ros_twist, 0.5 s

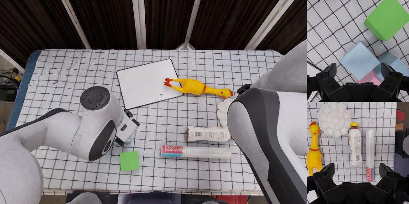R 331 -248 309, -1 0 -100, -100 2 1, 85. L 310 135 115, -2 -2 -100, -83 56 0, 85. Camera 159 1 833, 37 1 -93, 6 -100 1

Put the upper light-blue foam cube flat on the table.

right_twist: {linear: {x: 0.000, y: 0.000, z: 0.000}, angular: {x: 0.00, y: 0.00, z: 0.00}}
right_gripper: {position: 0.085}
left_twist: {linear: {x: -0.001, y: 0.003, z: -0.018}, angular: {x: 0.03, y: -0.01, z: 0.68}}
left_gripper: {position: 0.085}
